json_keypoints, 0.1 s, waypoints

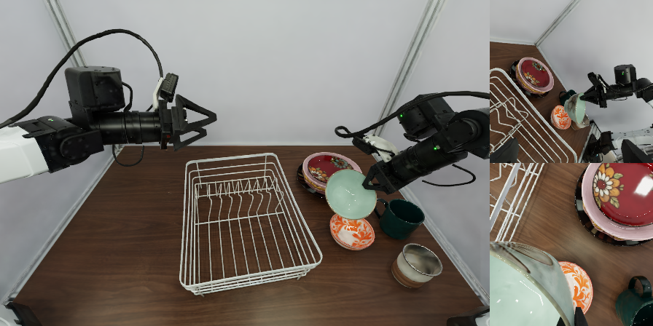R 295 -296 201, 38 27 -88, 51 -86 -4, 4. L 317 87 351, 37 -91 -18, -56 -38 73, 84. Camera -87 5 582, 77 0 -63, 0 -100 0
{"right": {"points": [248.7, -327.3, 307.2, 288.9, -285.3, 201.5, 301.0, -305.7, 200.6]}, "left": {"points": [271.7, 196.5, 372.7, 287.4, 67.8, 389.2, 345.9, 106.9, 313.1]}}

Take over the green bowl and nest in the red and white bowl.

{"right": {"points": [261.4, -353.5, 289.2, 272.0, -309.7, 177.5, 279.2, -327.8, 172.9]}, "left": {"points": [262.6, 208.4, 383.4, 287.5, 80.4, 393.7, 344.9, 128.2, 320.9]}}
